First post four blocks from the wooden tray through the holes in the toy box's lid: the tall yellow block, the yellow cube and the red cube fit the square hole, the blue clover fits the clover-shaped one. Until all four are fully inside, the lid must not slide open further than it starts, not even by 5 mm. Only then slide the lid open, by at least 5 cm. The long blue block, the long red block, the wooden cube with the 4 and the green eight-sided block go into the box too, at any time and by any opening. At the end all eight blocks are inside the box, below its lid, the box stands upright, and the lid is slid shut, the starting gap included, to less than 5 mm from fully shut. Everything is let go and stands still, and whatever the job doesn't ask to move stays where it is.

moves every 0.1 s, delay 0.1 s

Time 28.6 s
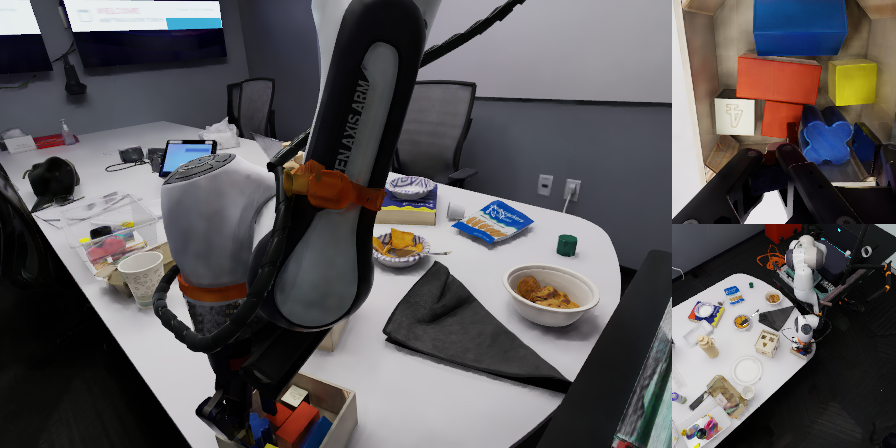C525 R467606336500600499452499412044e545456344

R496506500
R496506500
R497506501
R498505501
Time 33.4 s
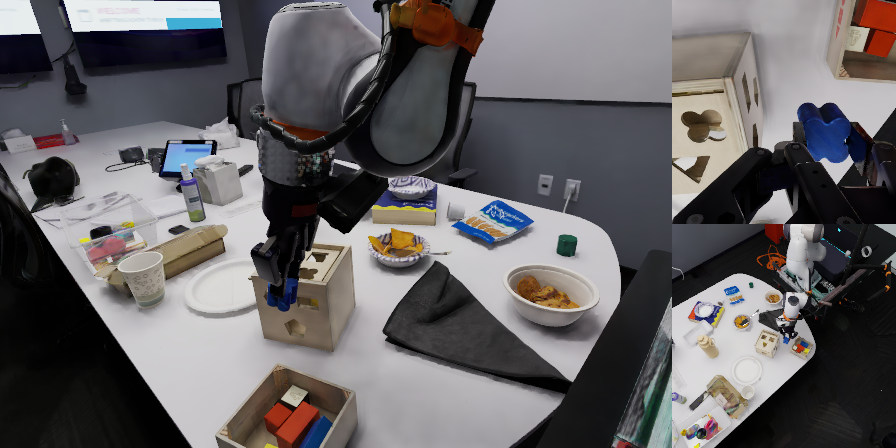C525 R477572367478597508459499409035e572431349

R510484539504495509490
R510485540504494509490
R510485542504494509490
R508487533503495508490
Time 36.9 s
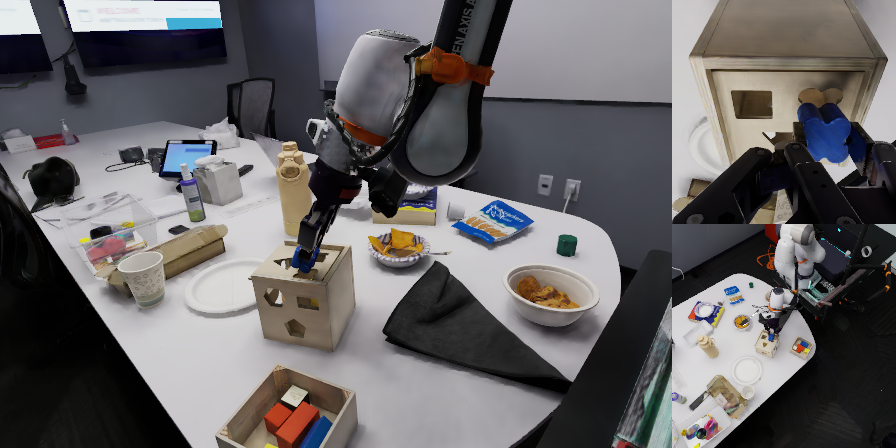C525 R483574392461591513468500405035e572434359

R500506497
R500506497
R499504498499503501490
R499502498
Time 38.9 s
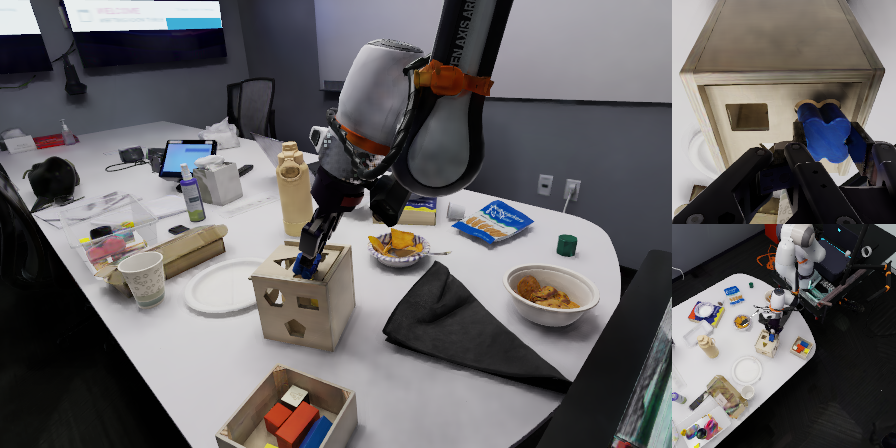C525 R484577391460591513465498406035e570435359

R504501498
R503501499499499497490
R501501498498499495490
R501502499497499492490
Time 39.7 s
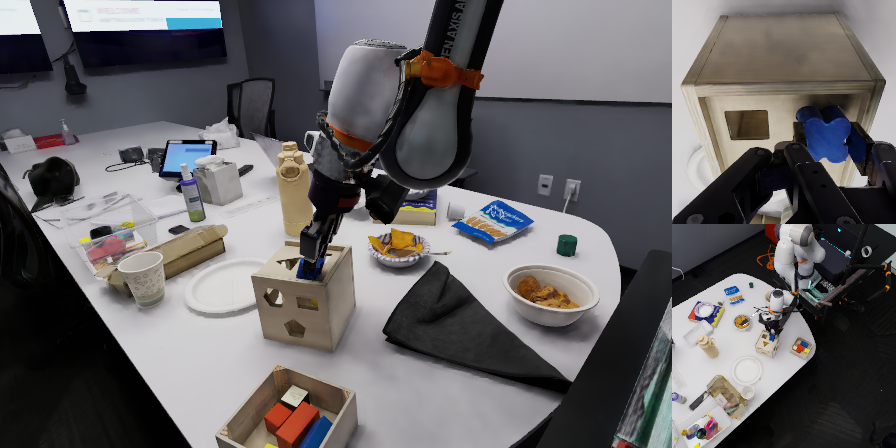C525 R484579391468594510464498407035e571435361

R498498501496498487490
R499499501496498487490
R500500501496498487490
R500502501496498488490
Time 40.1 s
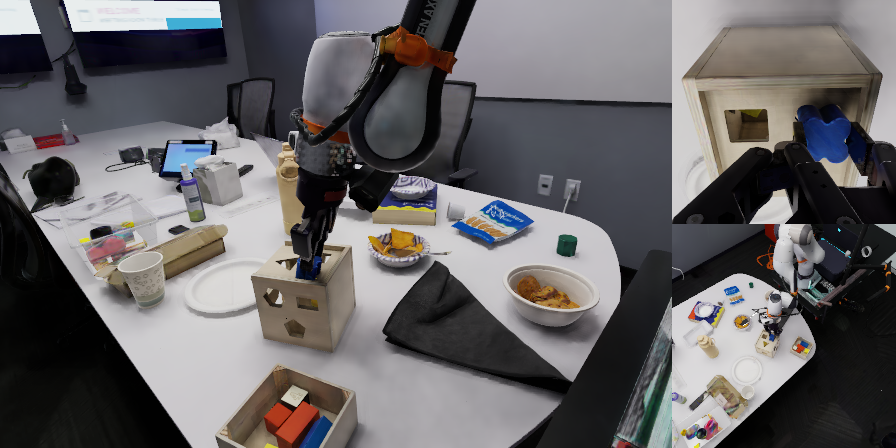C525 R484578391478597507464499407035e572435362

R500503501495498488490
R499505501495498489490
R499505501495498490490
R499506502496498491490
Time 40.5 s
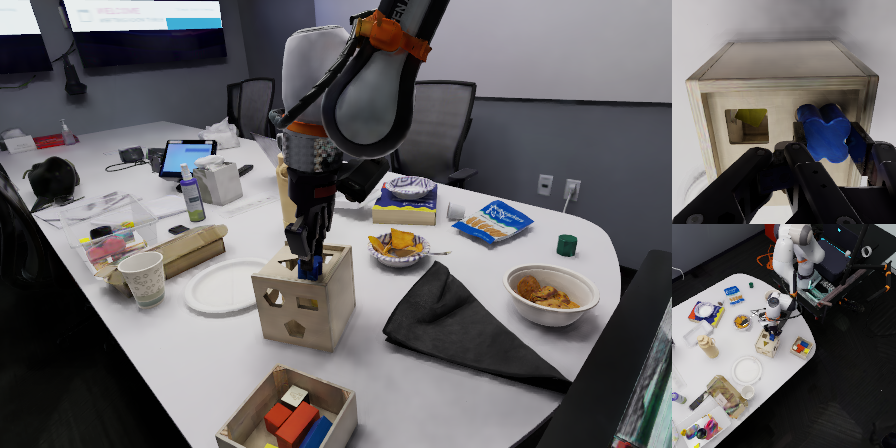C525 R484578391489599504463500407035e571435362

R499506502496498492490
R499505501497498494490
R499503501497497496490
R499501501498497497490
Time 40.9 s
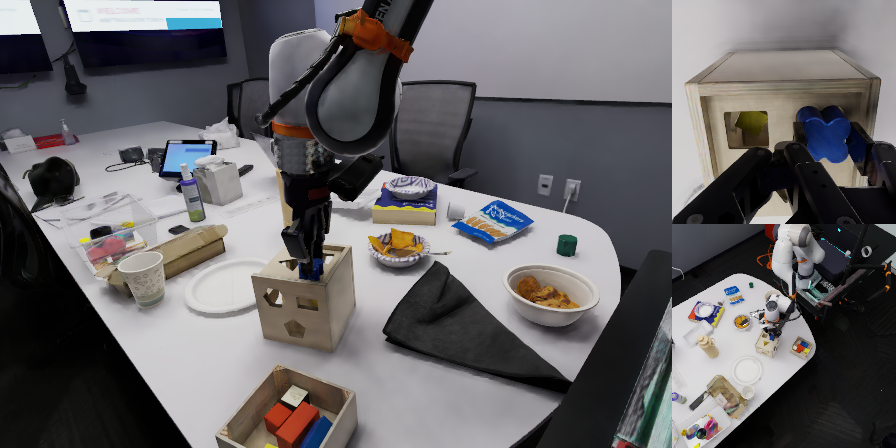C525 R484580391495600502463500407035e570437363

R499499502498498498490
R499498502498498498490
R499498502
R499499502
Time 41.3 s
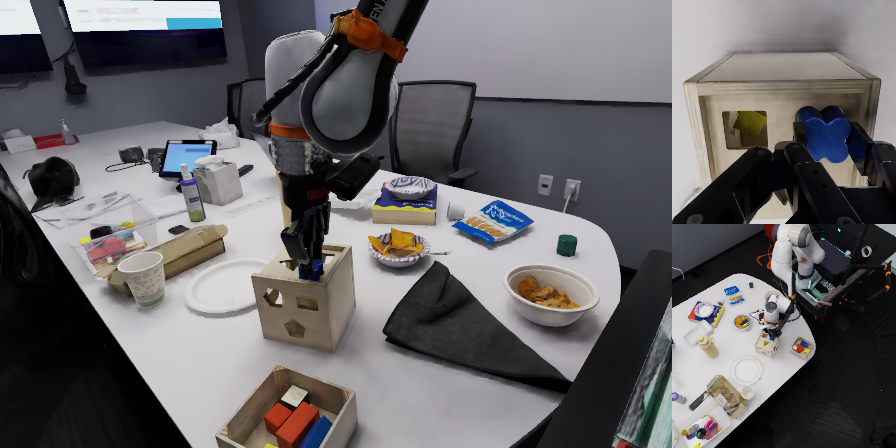C525 R484580391497600501464500407035e569437364

hold
hold
hold
hold
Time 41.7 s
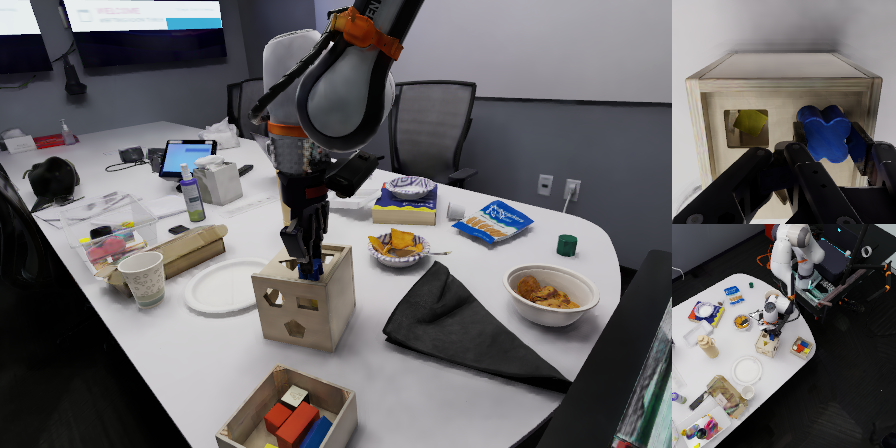C525 R484580391498600500465499406035e569438365

hold
hold
R500499500501500500514
R500499500501500500509
R500499500501500500509
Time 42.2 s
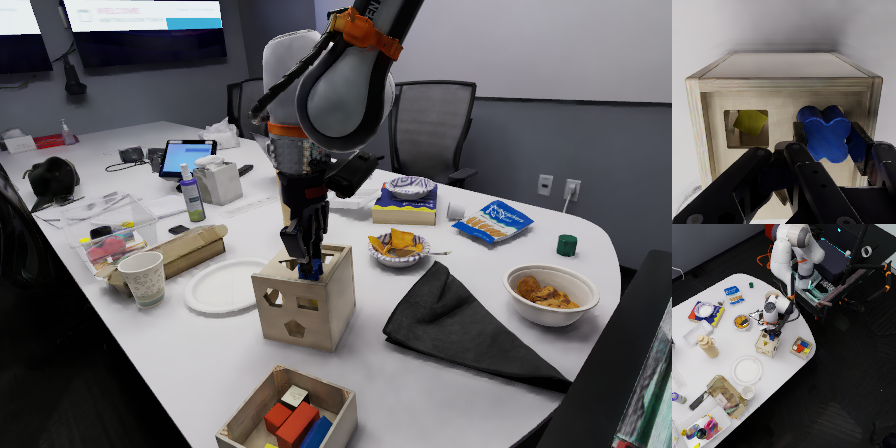C525 R484580391498600500465499406038e569438365

hold
hold
hold
hold
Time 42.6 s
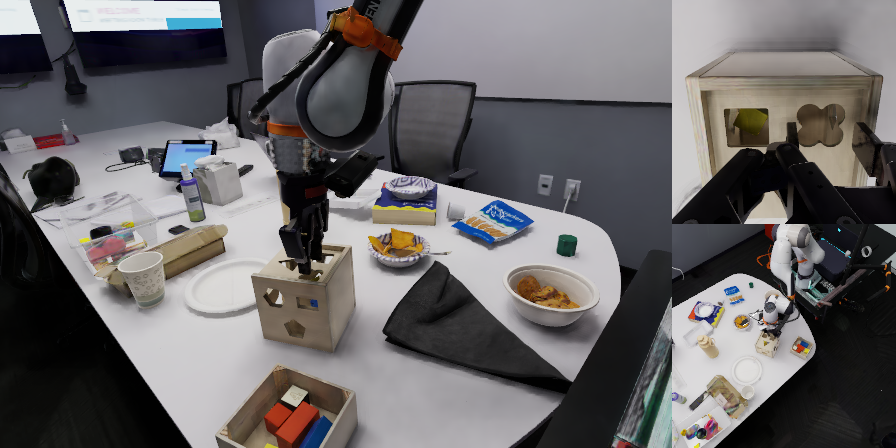C525 R484580391498600500465499406044e569438365

hold
hold
hold
R502500501
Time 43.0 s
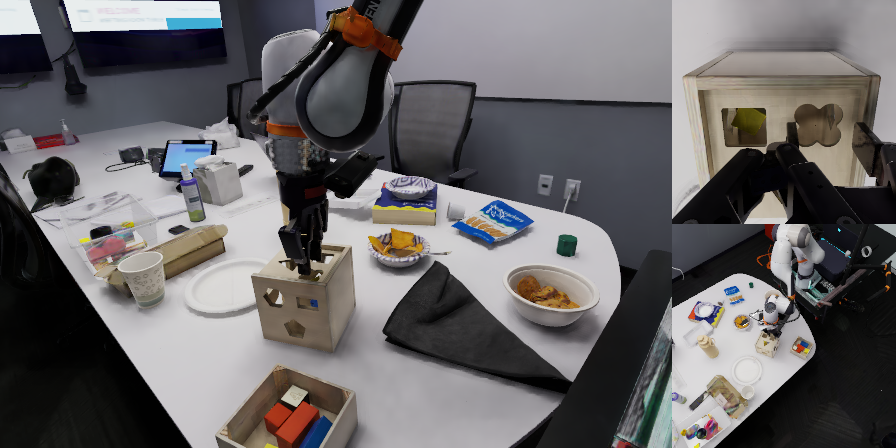C525 R483580391498600500466499406044e569438364

R502489499500497500500
R503478497500494499500
R501475485500488499500
R499474473500482499500
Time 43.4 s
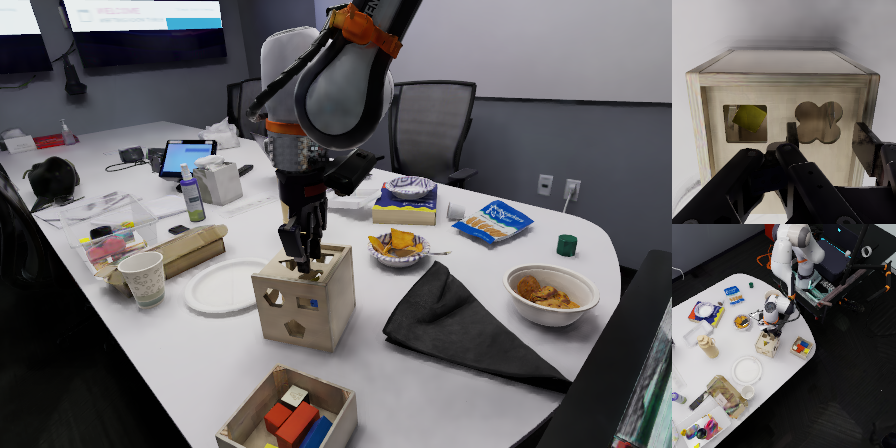C525 R483578391498600500468500405044e570437364

R496483462499477500500
R496493456499474500500
R498503455500472500500
R498508456500471500500
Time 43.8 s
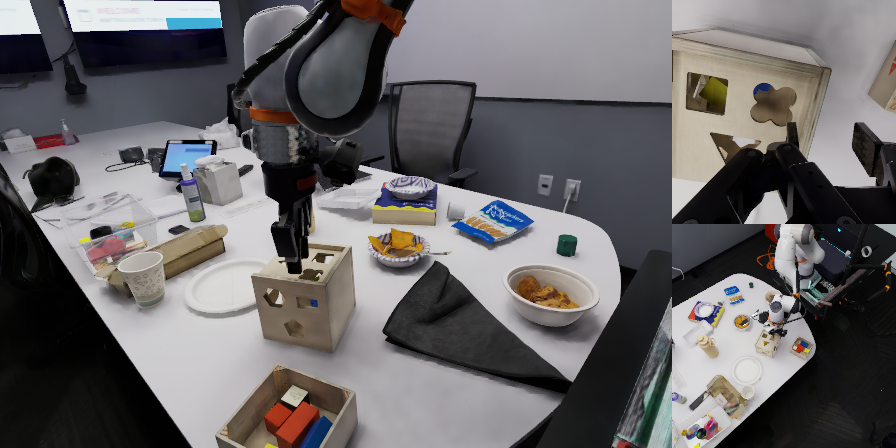C525 R480573382497600500485499401044e571435361

R497511457500471500500
R495512458500471500500
R493514459500471501500
R492515459499471501500
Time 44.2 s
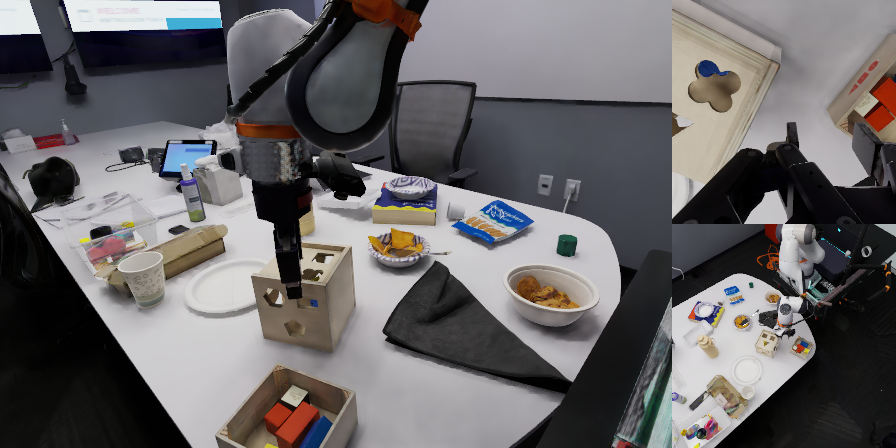C525 R480575369499600500512500401044e570435359

R491516459499470501500
R490516460499470501500
R489515459499470501500
R488515459499471501500
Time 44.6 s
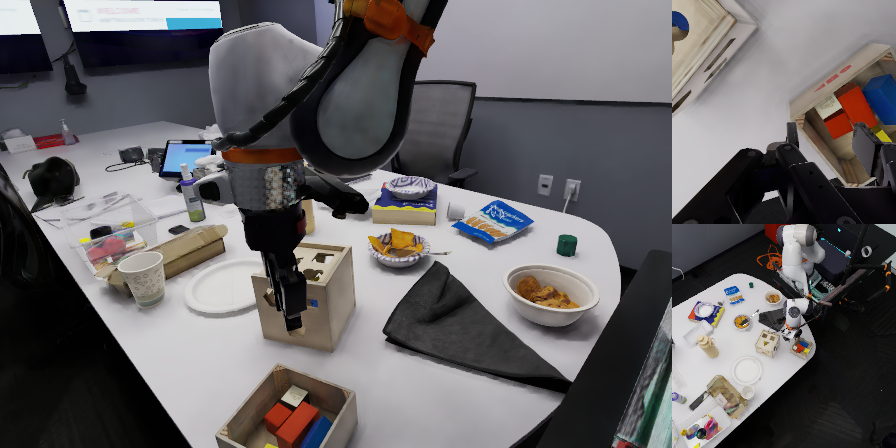C525 R478579355500600501543500410044e566437357

R486515458498471501500
R484515458498471501500
R483517457498471501500
R483518457499471501500
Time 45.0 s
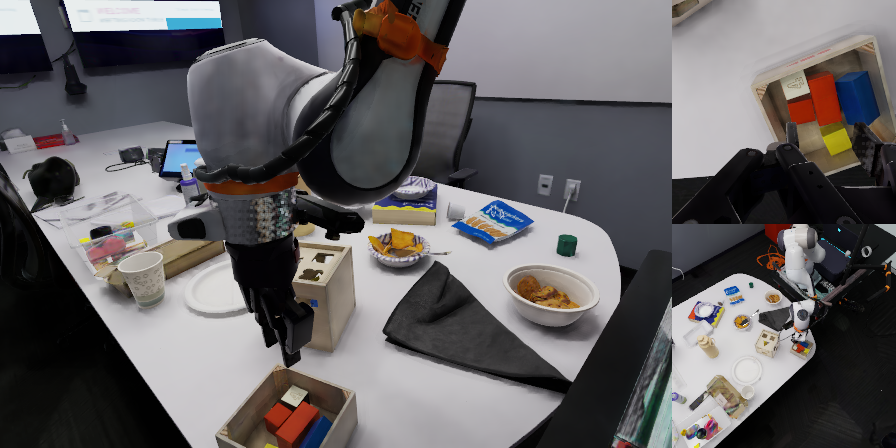C525 R477583343501600501566500425044e562439356

R485515469499479501500
R486517473498481500500
R486517478498483500500
R487518480498484500500
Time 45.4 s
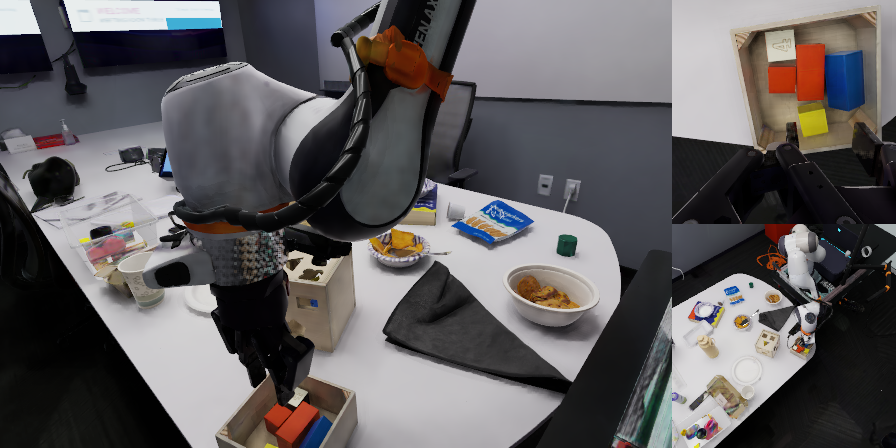C525 R475587332500600501581500441044e558443354

R488516482499486500500
R490516486499489500500
R492515491499492500500
R493514495499494500500
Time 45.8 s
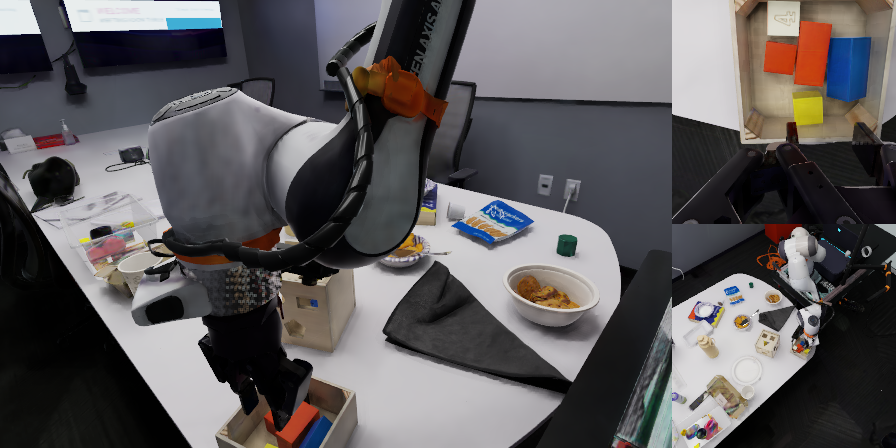C525 R474591328501600501587500450044e555446354

R493513498499495500500
R493513498499495501500
R493513497499495501500
R493512496499495501500
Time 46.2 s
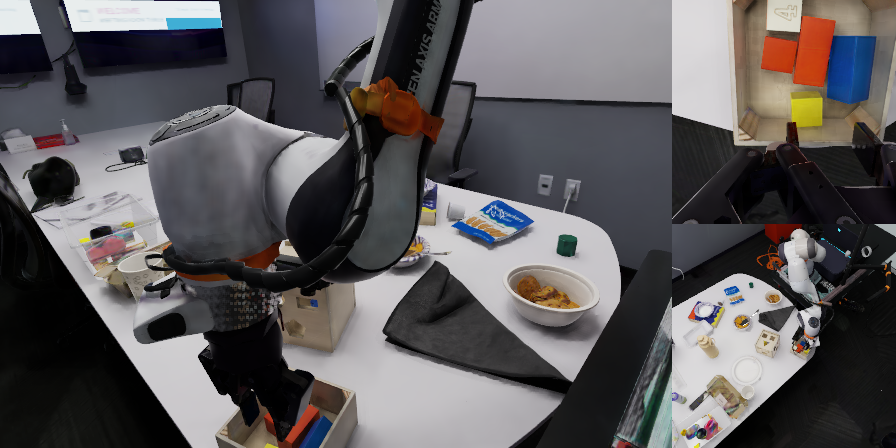C525 R474595327502600501589499454044e552449355

R492509496499496501500
R491507497498497502500
R491504498498497502500
R492503498498497502500
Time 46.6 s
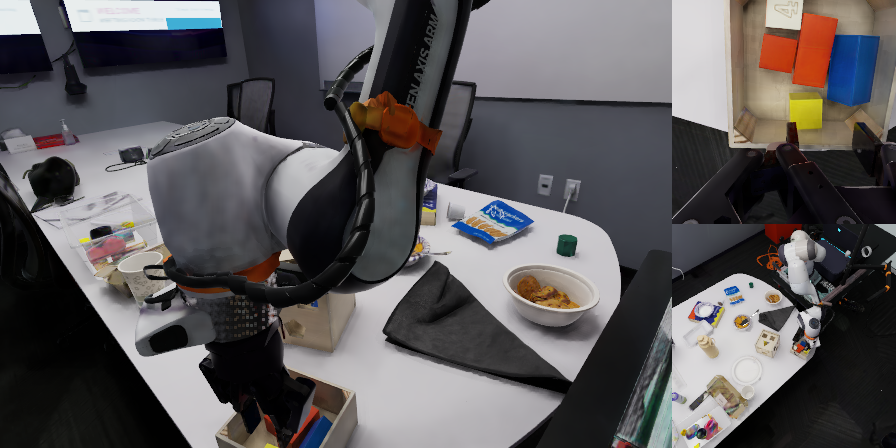C525 R474597327502600502590499456044e551450355

R492503498499498502500
R493503498499498502500
R494503498
R496502499
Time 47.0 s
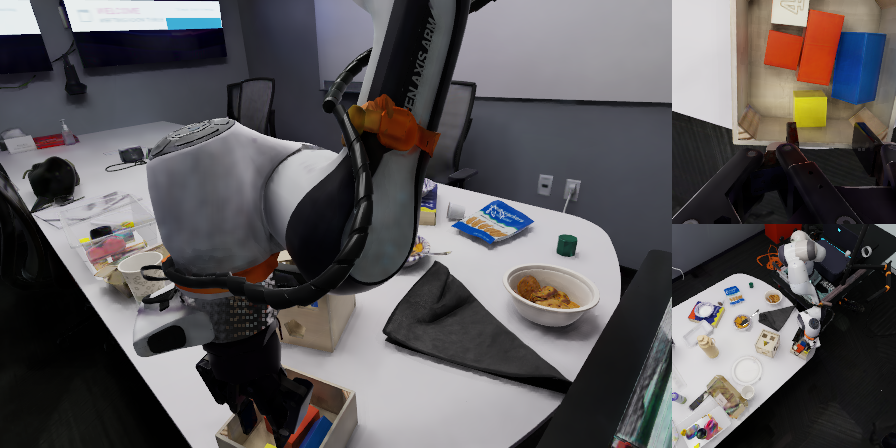C525 R473597326501600501590499457044e551451355

R498501499
hold
hold
hold
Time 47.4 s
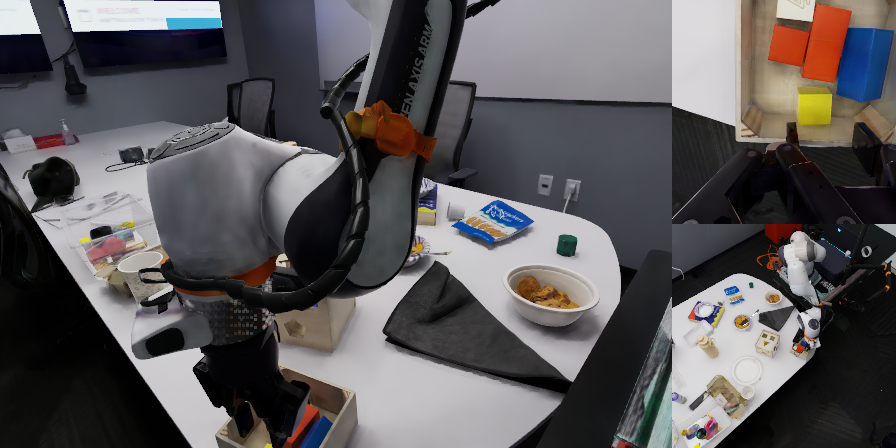C525 R472598326500600500591500458044e550452355

hold
R499509502
R498517504
R498518504
R498521502
R498520500
R498519499
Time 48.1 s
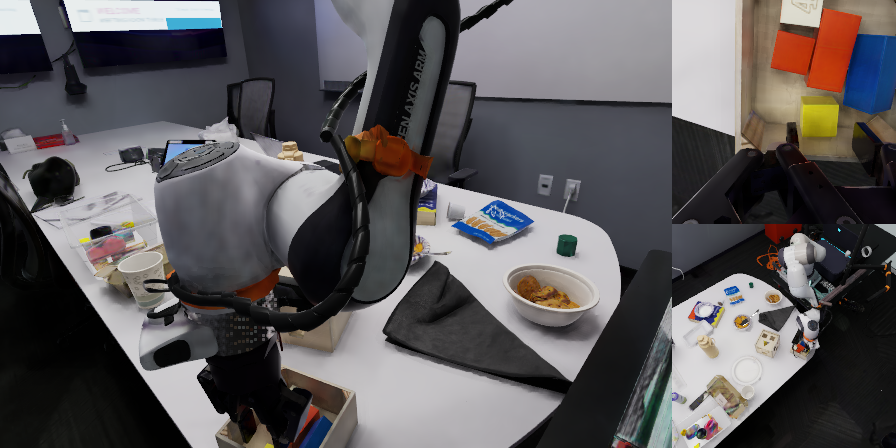C525 R472602327501600501591500458044e548455355

R498515498
R498512498
R498510499
R498508499
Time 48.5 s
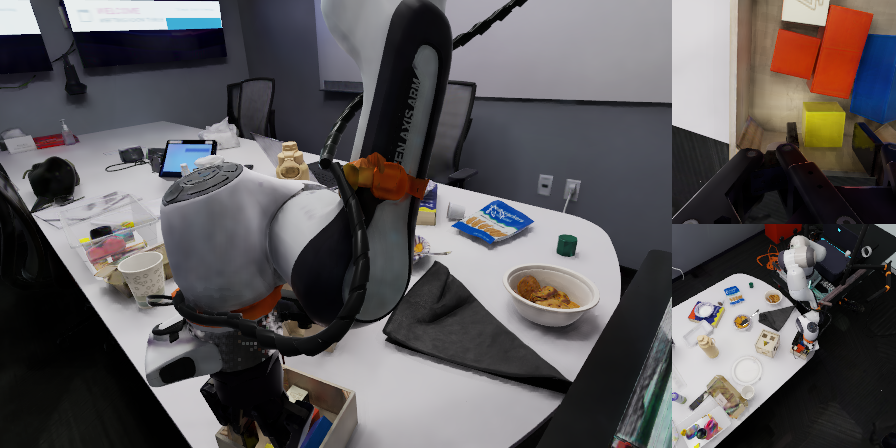C525 R472607327501600500591500459044e546458355

R499509500
R500509499
R501510499
R501507499
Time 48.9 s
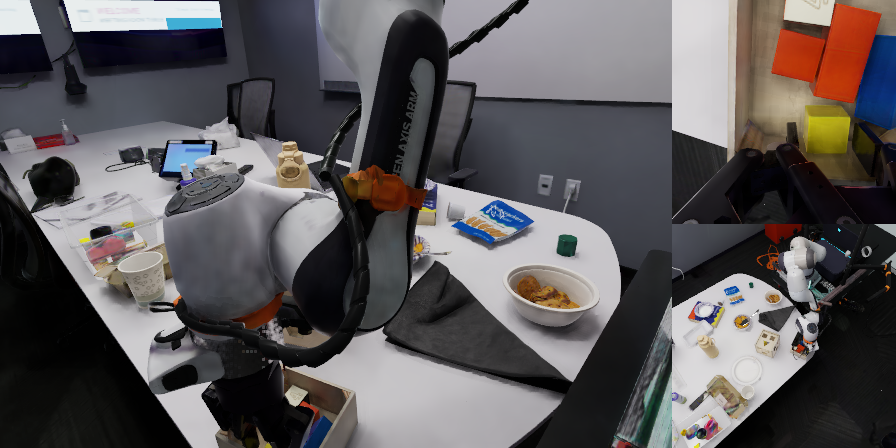C525 R472609327501600501592500460044e545459355

R500504499
R499502499
hold
hold
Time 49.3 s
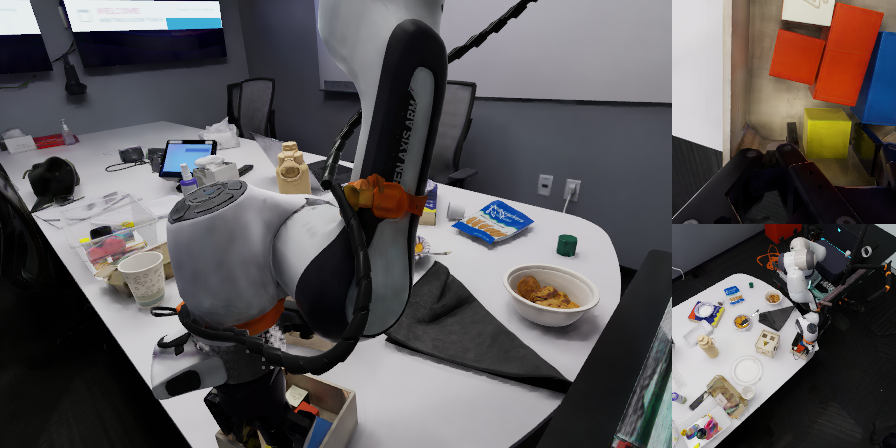C525 R472611327501600500592500460044e545460355

hold
hold
hold
hold
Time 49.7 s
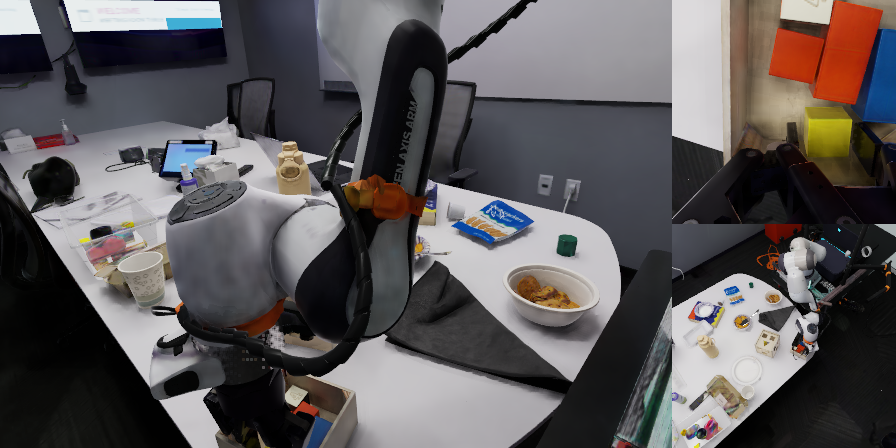C525 R472611327500600501591500458044e544460355

hold
hold
R500500500499500500460
R500500500499500500460
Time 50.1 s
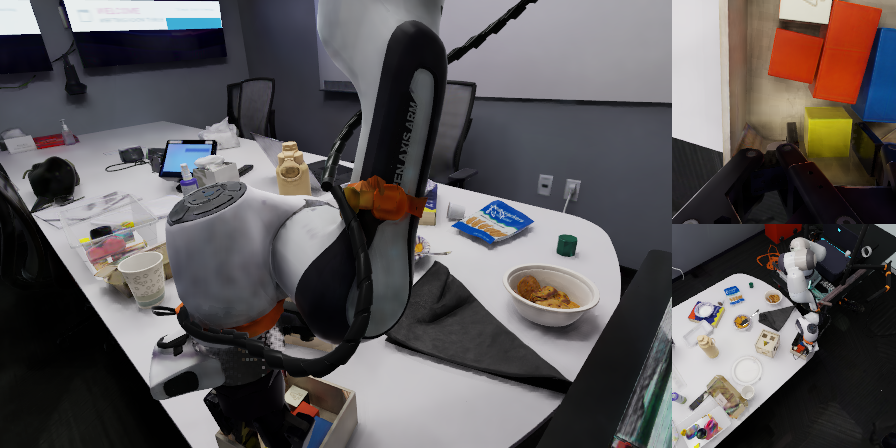C525 R472611327500600501590500457043e544460355

R501500500499500500460
R501500500499500500469
R501500500499500500471
R501500500500500500471
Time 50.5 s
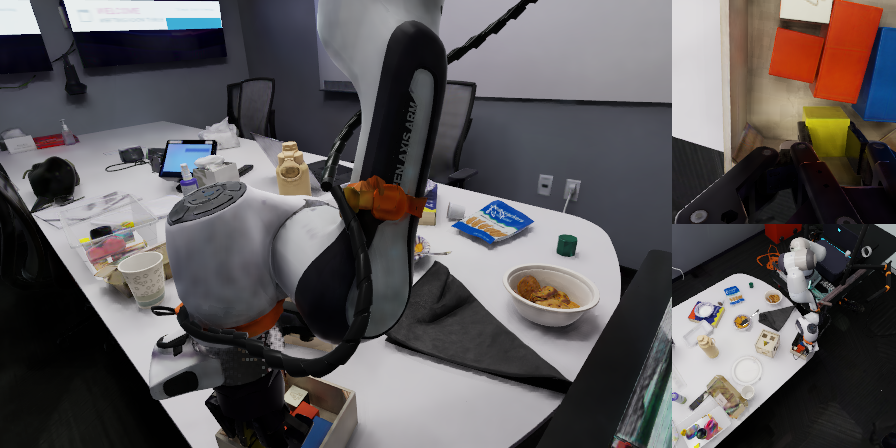C525 R472611327500600501590500457029e544461355

R501500500500500500471
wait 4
R504498503500500499490
R506495505
R508484507
R509472509
R509460508
R510450507
R512444506501498497490
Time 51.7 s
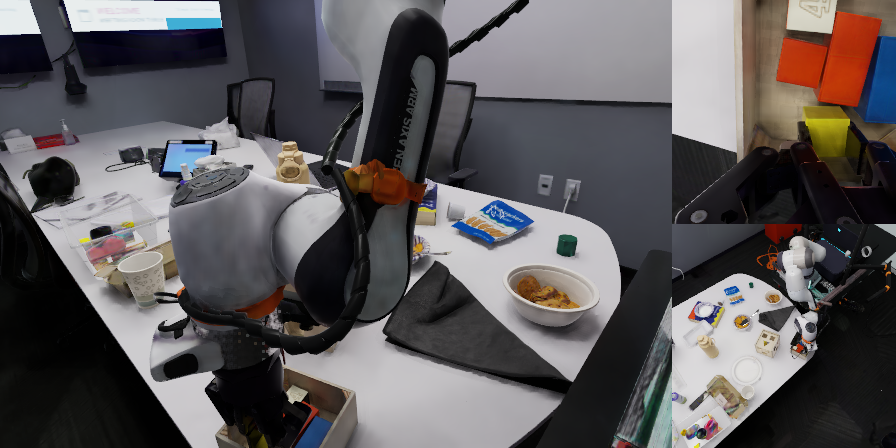C525 R471607329499600499590501456029e547458357

R514443505501498497490
R516445509501498496490
R518447515501497496490
R521452526501497497490
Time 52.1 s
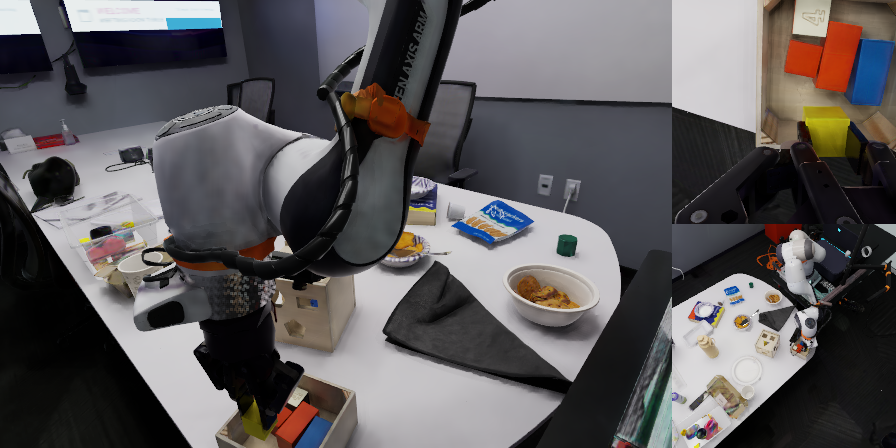C525 R470595330499600499590501457029e552450358

R522455534501497497490
R524461541501497497490
R524466543501497497490
R523471539500497497490
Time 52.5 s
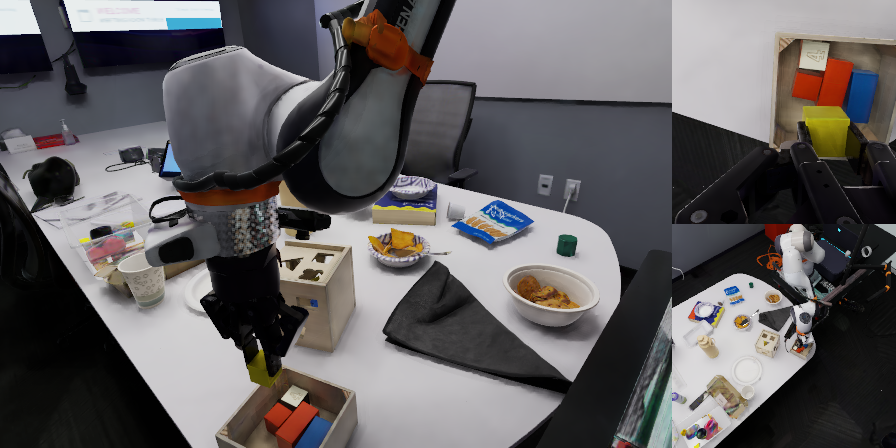C525 R472583341499600500591501458029e561442360

R523475538500497497490
R522478538500497497490
R521479540500497497490
R518482527500498497490
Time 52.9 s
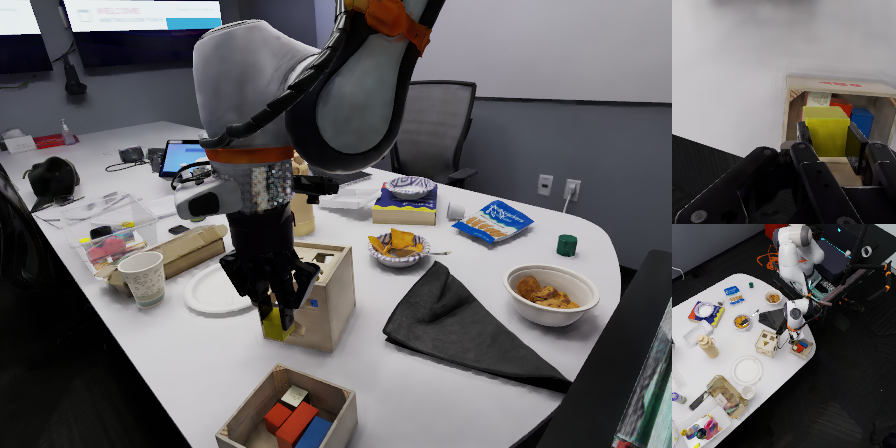C525 R475578353499600500591501459029e566439363

R518482528500498497490
R518482529500497497490
R519481535499497498490
R517483526499497498490
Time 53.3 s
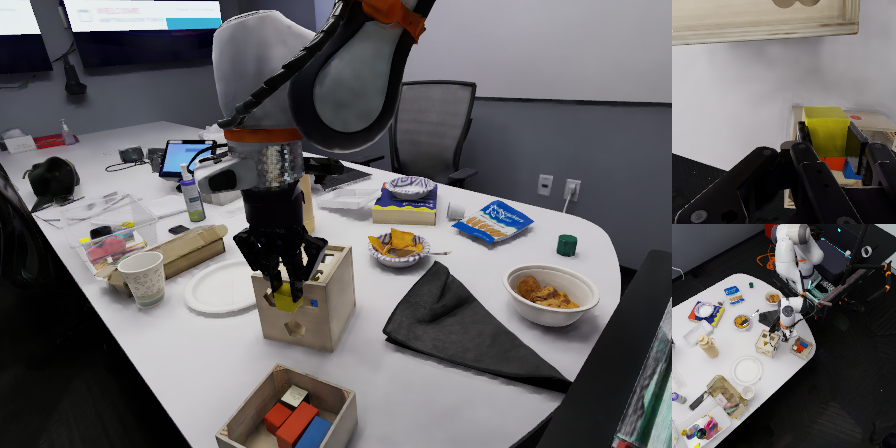C525 R477576365500600501592501460029e570437365

R518482528499498498490
R518482529499497497490
R519481534500497497490
R516482525500497497490
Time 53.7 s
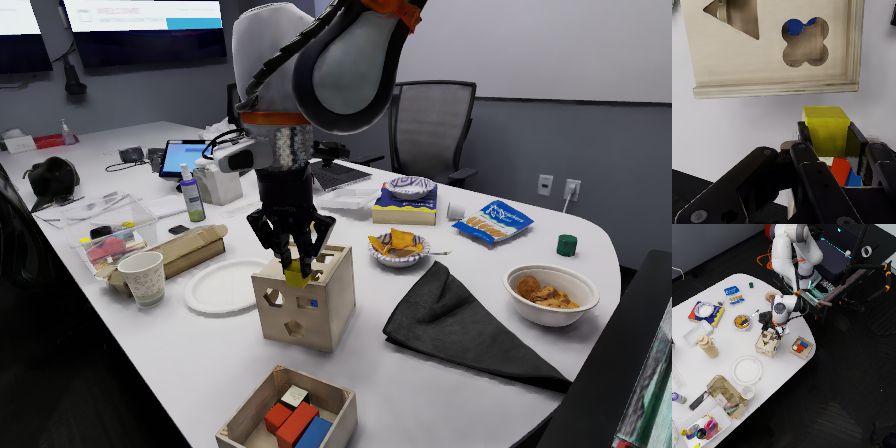C525 R481573378499600501592501461029e574436368

R514482528499498498490
R513483530499497498490
R513482535499497498490
R512486541499497498490
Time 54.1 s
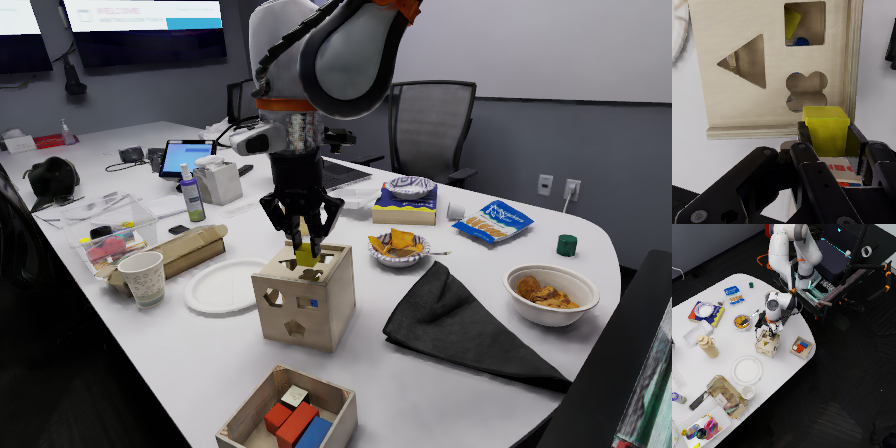C525 R484570388500600501593501462029e577435369

R511490540499498498490
R508493530
R505501521498498499490
R502507514498498499490
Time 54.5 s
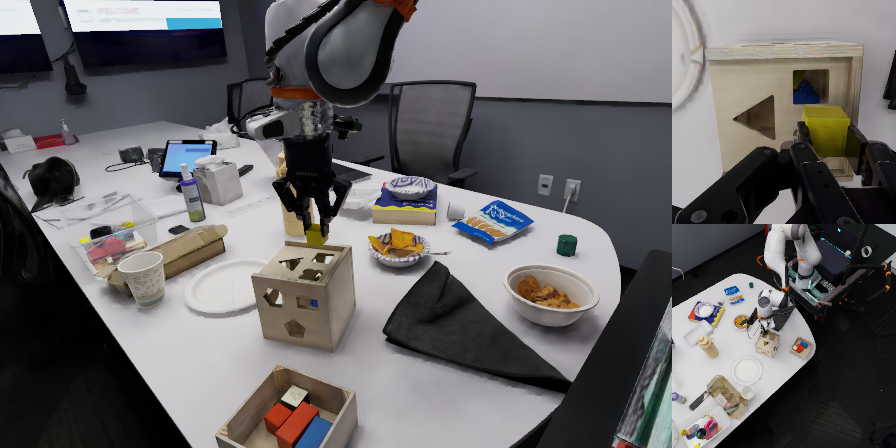C525 R487569400500600503593501463029e580435372

R500510510498497499490
R498509508498498500490
R497509505498498500490
R496509503
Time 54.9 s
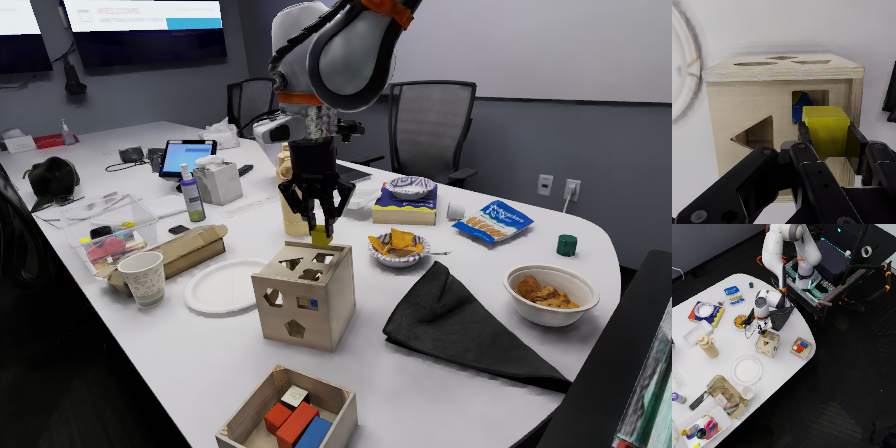C525 R488571404500600502593500463029e579436374

R496509501
R497509501499497499490
R497509501500497499490
R497508501500497499490
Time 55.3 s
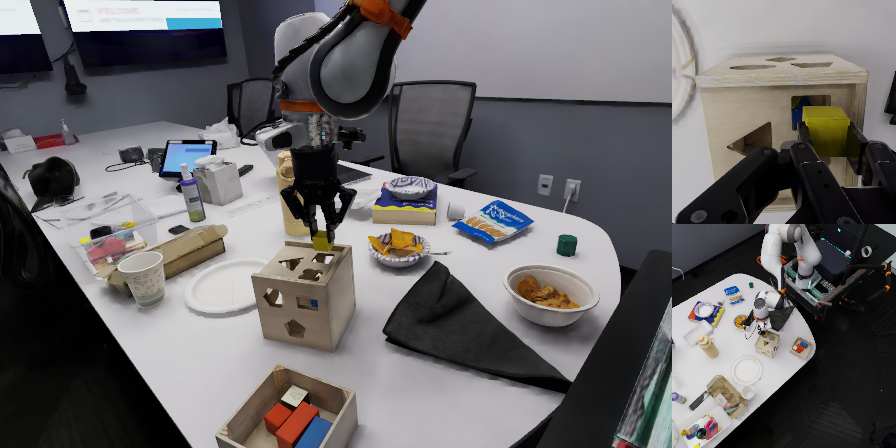C525 R489574405500600500593500463029e578438376

R496506501
R495503501
R495501501
R495499501
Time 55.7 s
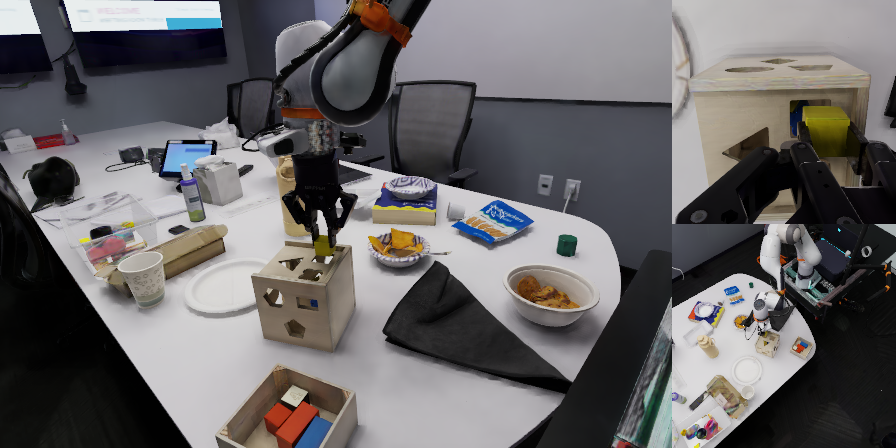C525 R489577405501600500593499463029e578439377

R495499501
R495499501
R496499500
R498499500
hold
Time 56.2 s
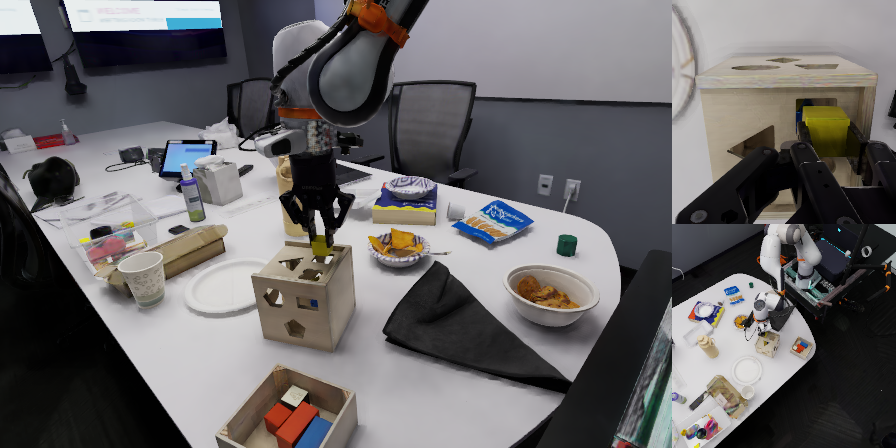C525 R488577405501600500594499465029e577440377

hold
hold
hold
hold
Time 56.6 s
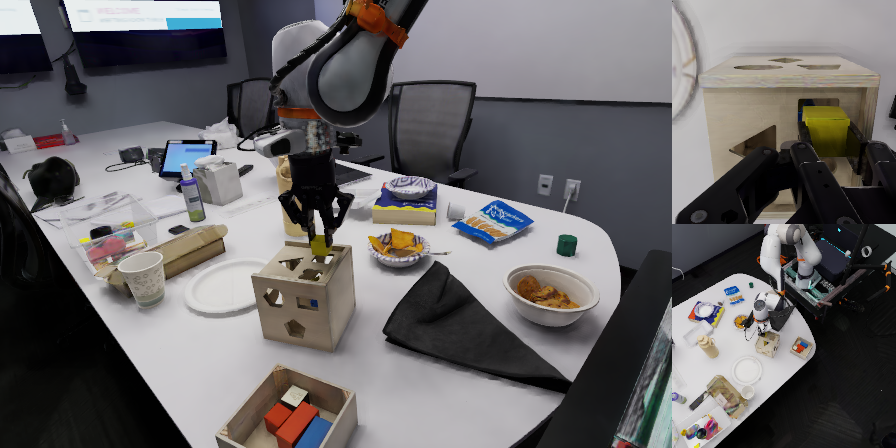C525 R487577405501600501594500465029e577440377

hold
R500501500
R499501500500498500490
R498503500
R499504500
R499504500
